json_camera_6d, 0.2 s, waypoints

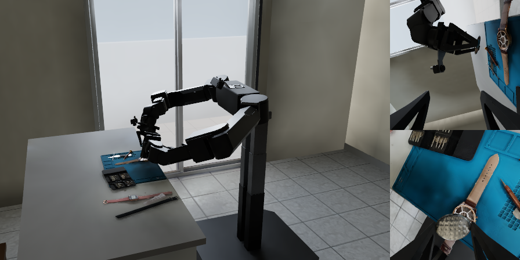R -241 69 1911, -14 96 -25, -73 7 68, 48. L -212 53 1751, -33 -25 91, -22 96 18, 66. Base. Camera 805, 0 -94 -34
{"right": {"position": [-0.241, 0.069, 1.911], "rotation": [-0.674, -0.277, -0.686, -0.726, 0.074, 0.684], "gripper": 0.048}, "left": {"position": [-0.212, 0.053, 1.751], "rotation": [0.920, 0.140, 0.367, -0.218, 0.959, 0.182], "gripper": 0.066}, "base": [0.000, 0.000, 0.000]}

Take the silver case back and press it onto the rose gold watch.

{"right": {"position": [-0.237, 0.071, 1.913], "rotation": [-0.734, -0.205, -0.648, -0.664, 0.019, 0.747], "gripper": 0.044}, "left": {"position": [-0.212, 0.052, 1.751], "rotation": [0.920, 0.141, 0.367, -0.220, 0.958, 0.183], "gripper": 0.066}, "base": [0.000, 0.000, 0.000]}
